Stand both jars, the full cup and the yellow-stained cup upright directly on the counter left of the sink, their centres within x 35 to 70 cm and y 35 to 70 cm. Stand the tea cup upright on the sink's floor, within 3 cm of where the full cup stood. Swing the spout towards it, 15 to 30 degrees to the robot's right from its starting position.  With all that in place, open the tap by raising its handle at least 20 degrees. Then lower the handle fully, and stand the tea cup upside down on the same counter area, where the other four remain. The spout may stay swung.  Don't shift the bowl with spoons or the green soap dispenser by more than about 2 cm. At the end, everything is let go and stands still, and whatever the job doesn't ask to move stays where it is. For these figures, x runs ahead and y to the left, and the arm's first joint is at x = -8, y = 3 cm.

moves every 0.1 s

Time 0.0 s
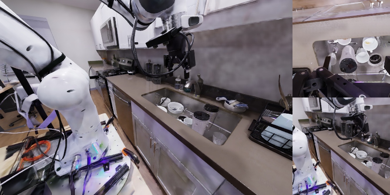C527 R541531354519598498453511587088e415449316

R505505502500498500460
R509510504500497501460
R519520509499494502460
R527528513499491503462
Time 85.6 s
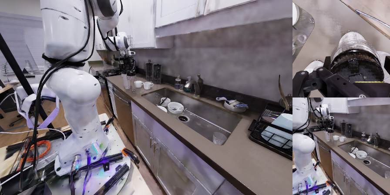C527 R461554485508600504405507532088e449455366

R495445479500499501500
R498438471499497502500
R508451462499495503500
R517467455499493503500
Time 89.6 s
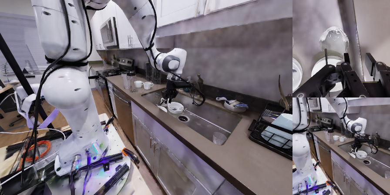C527 R543589398487599498410487458032e468454349

R537526484503492504500
R538526483503491504500
R538526482503491504500
R537526482503491504500
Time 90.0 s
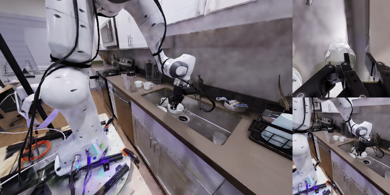C527 R553596391485599497414485451032e477459351

R537526481502491504500
R538527481502491504500
R537526481502491504500
R537526480502491505500
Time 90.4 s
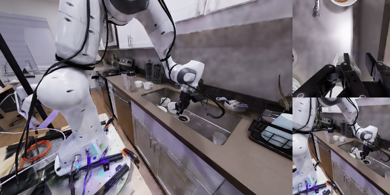C527 R562604384484599496418484444032e485466352

R537526478501491505500
R536525478501491505500
R537526477501491505500
R538527476501490505500
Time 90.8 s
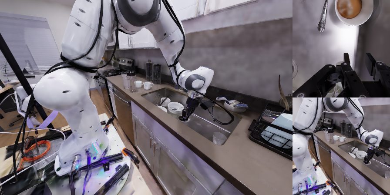C527 R572611377481598495423482438032e493473351

R537526477501490505500
R528519484501492504500
R524517487501493504500
R521514490501494503500
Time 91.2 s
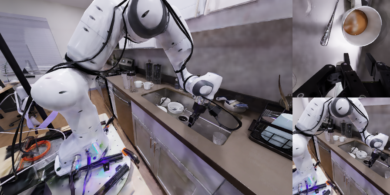C527 R579618371480598494428481434032e500481350

R520511490501494503500
R518510490501495503500
R516509491501495503500
R512507493501496503500
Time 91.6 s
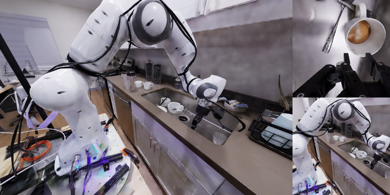C527 R584620368480598493430480431032e503485350

R510506494501497503500
R509505495501497503500
R509505495501497503500
R509505494501497503500
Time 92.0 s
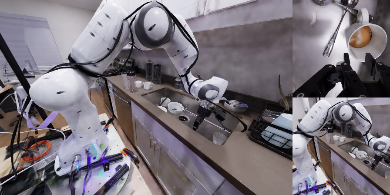C527 R585622367479597492431480430032e505487349

R509505494501497503500
R507504495501497503500
R506502497501497503500
R504501498501498503500
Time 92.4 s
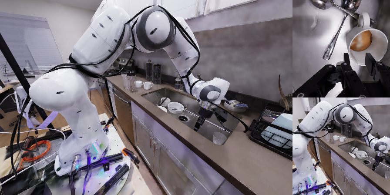C527 R587623366479597492432479429032e506489349

R503500499502498502500
R502500499502498502500
R502500498502498502500
hold
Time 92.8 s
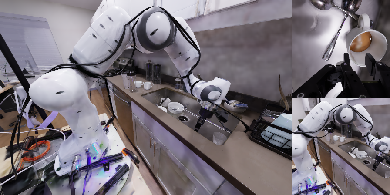C527 R587623365478597492434479428032e506490349

hold
R500501503
R499501504
R499500504
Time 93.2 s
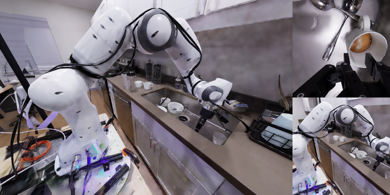C527 R588623365477597492434479428032e507490348

R499500502
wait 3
R500502500500503500500
R501505500500506500500
R502510499499510500500
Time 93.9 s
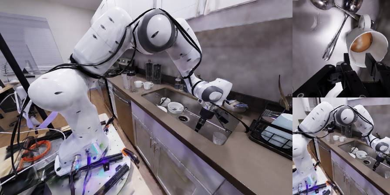C527 R588624365477597493433479429032e507491348

R504516499499515500500
R504525499499515499500
R503530499498514499500
R504526499498511498500
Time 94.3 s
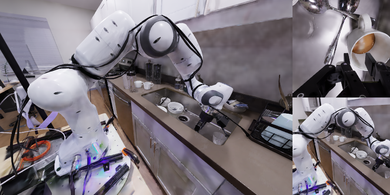C527 R587629365474597495426477437032e509494348

R504525500499507498500
R504522500499505497500
R503519499499504497500
R503517499499503497500
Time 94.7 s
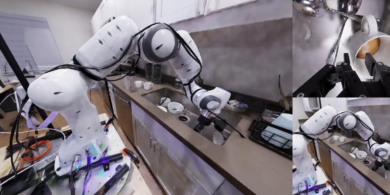C527 R586636365474597496424477439032e510498348

R503514500499503497500
R504513500499503497500
R504512500499503497500
R504512500499503497500
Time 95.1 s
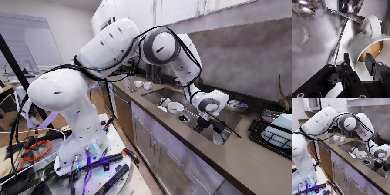C527 R585639364474597495424477439032e511500348

R503511501500503497500
R504509501500503498500
R504506501500503498500
R505504501499502498500
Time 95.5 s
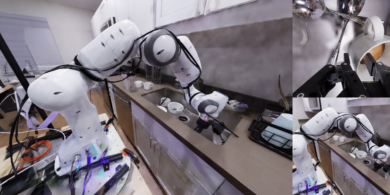C527 R585641364474597496424477440032e511501348

R505502501499502497500
R505502501499502497468
R504502501499502498468
R503502501499502498470
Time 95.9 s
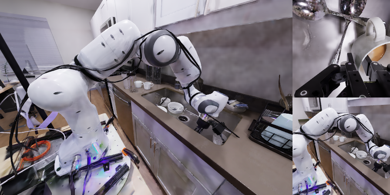C527 R586641365475597496423478440016e511501348

R502502501499502498479
R501501500500501499488
R500501500500500499495
R499501499500500500495
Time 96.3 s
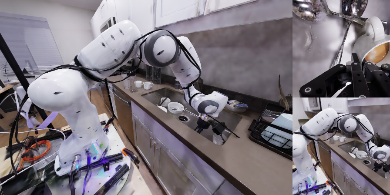C527 R587641365476597496422479441005e511501348

R499501499500500500495
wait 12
R499493499
R499486499
R502474505500503500494
R504462511500507499494
R510462522501515499495
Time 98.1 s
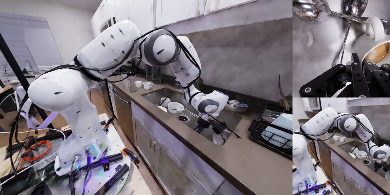C527 R588639366477597497419480444005e511501349

R514464532501520499494
R516471537501524499494
R518478540501526500494
R519484541501527500495
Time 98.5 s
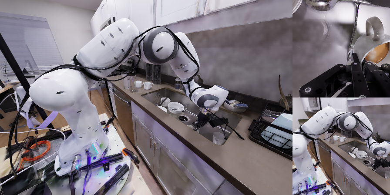C527 R592634376481598504408483464005e510500351

R521488541502527500494
R522491541502527500494
R524493541502527500494
R525494541502526499494
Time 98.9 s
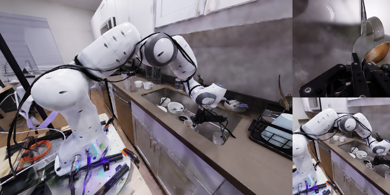C527 R596634388483598511402484489005e510503355

R526494542502526499495
R521494530501519499494
R520497526501516499494
R519500522501515499495
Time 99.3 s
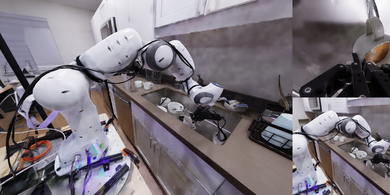C527 R600635397487598515401485508005e510507358

R517498517501511499495
R514502512501507499494
R512504508500504500494
R511505506500503500494
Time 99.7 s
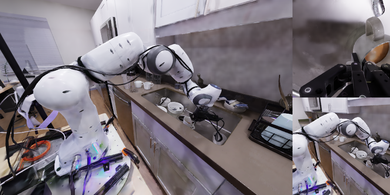C527 R601638399488598516402486515005e511511359

R510504506
R510502505
R509500505
R509498504
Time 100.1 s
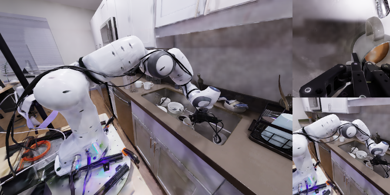C527 R601642399488598515402486515005e511514359

R509497504
R508498503
R508498503
R507497503
R507497503
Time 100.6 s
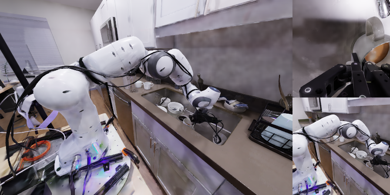C527 R601643399488598515402486515005e511515359

R507497503501502500526
R507497503501502500526
R507497503501502500526
R506497502501501500517
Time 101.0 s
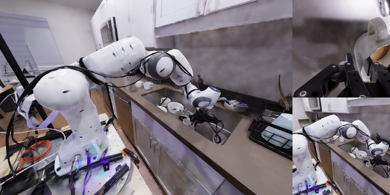C527 R602643399489598516402487516027e511515359

R504498501501501500508
R502498500
hold
R498499500
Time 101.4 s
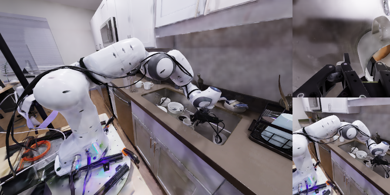C527 R604642399490598516402487517031e512516359

R497499501
R497499502
R497499501
R498499501
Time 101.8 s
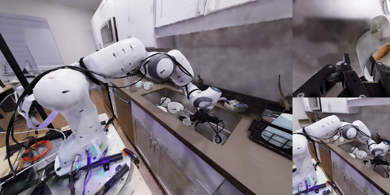C527 R603642400489598517402486517031e512516359

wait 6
R500491498
R501484496
R502468494
R503454491
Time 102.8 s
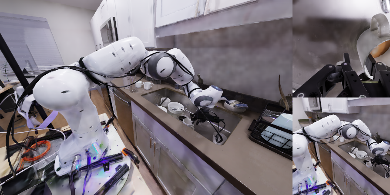C527 R605639400490598518402487517031e511513358

R495440490500501500500
R485433489500503499500
R466434491502508497500
R450437494503512496500
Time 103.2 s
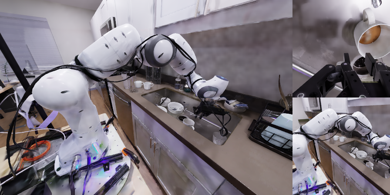C527 R605621399493598520403488521031e508500356

R439441497505515494500
R431443497505516494500
R442459494503512495500
R443458494503513495500
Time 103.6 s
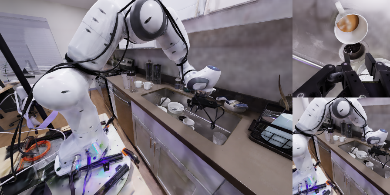C527 R593606401500596526406491532031e498479354

R446455495504515493500
R450446501505518492500
R452438506506520491500
R461433513507521490500
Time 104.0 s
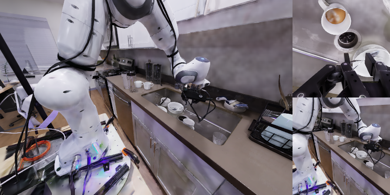C527 R583592404511594531412495547031e485466352

R469431518507521490500
R482434522507521490500
R492438525507520490500
R503443527506520491526
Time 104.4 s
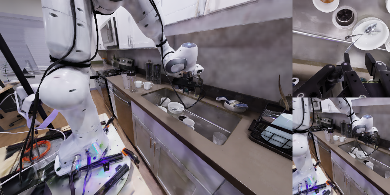C527 R580572415526590536422497563032e473457350

R511447527505519491526
R517449528505518491524
R521449531506517491516
R526466531505515492507
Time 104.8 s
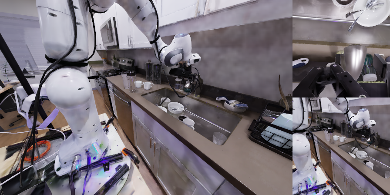C527 R584557425538585536434498575058e468455352

R528483528504512493500
R524497519502508495500
R523512513500505496500
R522519509499503496500
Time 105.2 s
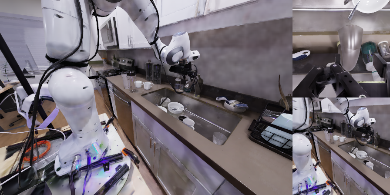C527 R588555431542583535440497580058e470457356

R521519507499502496500
R519517507499501497500
R516513506500501497500
R515510505500501497500
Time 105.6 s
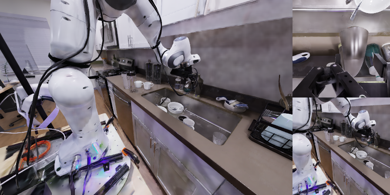C527 R591560433543584534440498580058e473460359

R513508504500501497500
R512508504500501497500
R512508504501501497500
R512508503501501497500
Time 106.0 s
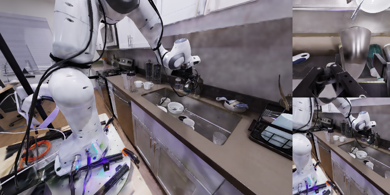C527 R593562434543584534440498580058e475462361

R510505502
R508503502
R507501502
R506500502
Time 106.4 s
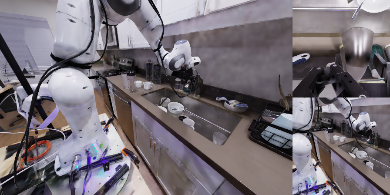C527 R594563434544583534441499580058e476463361

R506500501
R505500501
R504501501
R503501501
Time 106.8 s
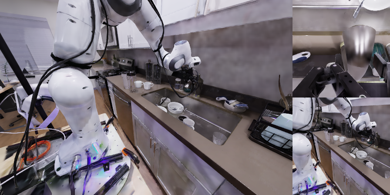C527 R595563434545582534441499581058e476463361

hold
hold
hold
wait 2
R503500494500496500500
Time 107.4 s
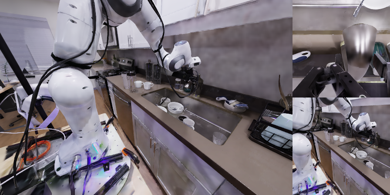C527 R595563435546582534441499581058e477464361

R508500488500493500500
R515499480499489500500
R520499475499487500500
R516499480498489500500
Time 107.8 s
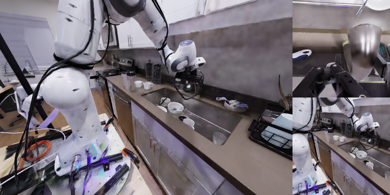C527 R599563430543582538435498576058e481464357

R516500484498489500500
R513501490498489500500
R511501493499489501500
R510501494499490501500
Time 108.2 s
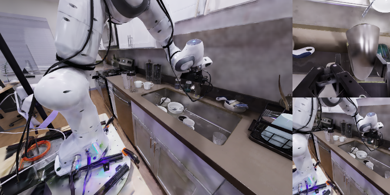C527 R604563425540582541430499571058e484465353

R508501495499492501500
R507501497499493501500
R506502498499493501500
R505502498499493501500
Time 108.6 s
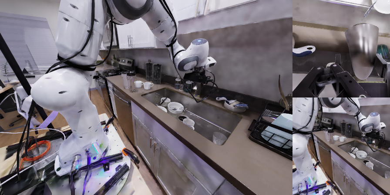C527 R606563423538582543427499568058e486466351

R506502497499493501500
R506502496499493501500
R504502498499494501500
R502502499499495500500
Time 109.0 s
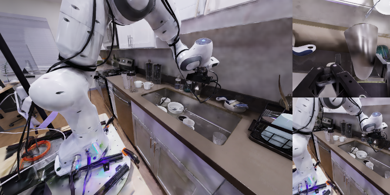C527 R609563422537582544424499565058e488467350

R499502501499496500500
R498502502499496501500
R497502502499497501500
R497502501499497501500
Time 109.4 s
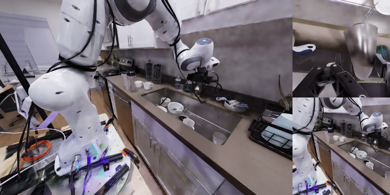C527 R609563422536582545423499564058e488467349

R497501501
R498501500
hold
hold
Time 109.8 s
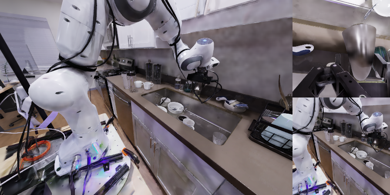C527 R608563423535582545422499563058e488467349

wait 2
R499493498
R498487498
R496473497
R494461496
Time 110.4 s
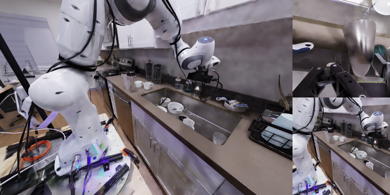C527 R609561423535582546422499562058e487467349

R493452507503505497494
R493448519505510494494
R493458531507513492494
R493471536508515491500
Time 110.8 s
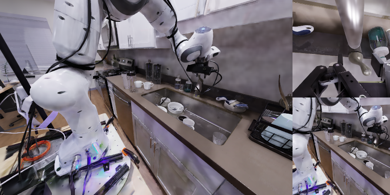C527 R609546430542577548426498567051e483464350

R494483533507514491500
R495493518504511494500
R498495512502509494500
R501495508502509495500
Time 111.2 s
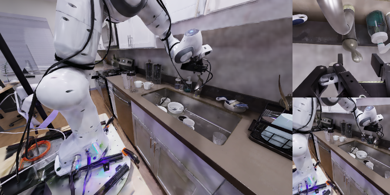C527 R608543438550572548432498573051e481464355

R501495509502508494500
R500495511502507495500
R499496510502506495500
R500497507502505496500
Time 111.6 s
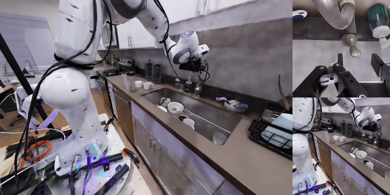C527 R608541442555569547436498576051e481464358

R501497506502505496500
R501497506502505496500
R501496507502505496500
R501495508502505496500
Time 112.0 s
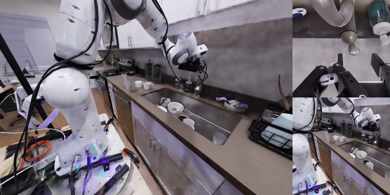C527 R608541443557567547438498578051e480465359

R500496506501504496500
R501497504501503497500
R501497502500502497500
R502497501500502497500
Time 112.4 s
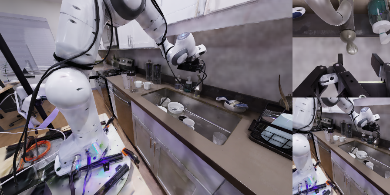C527 R608541444558567547439498579051e480465361

R502497501500502497500
R501497502501502497500
R500499502
hold
